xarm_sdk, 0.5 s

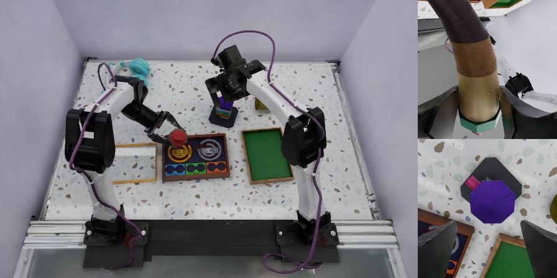R 446 -54 126, 43 21 -88, 44 -90 -1, 85. L 266 111 174, -31 -79 -54, 77 -54 35, 49. Camera -170 24 964, 48 -1 -88, 0 -100 1
right.set_servo_cartesian([446.3, -53.8, 125.7, -179.7, -28.6, 25.9])
right.set_gripper_position(836)
left.set_servo_cartesian([265.5, 111.3, 173.6, 146.8, 50.1, 28.2])
left.set_gripper_position(482)

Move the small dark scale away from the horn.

right.set_servo_cartesian([451.8, -56.3, 124.3, -179.4, -29.1, 26.0])
right.set_gripper_position(840)
left.set_servo_cartesian([266.6, 110.8, 173.8, 146.0, 49.8, 27.7])
left.set_gripper_position(68)
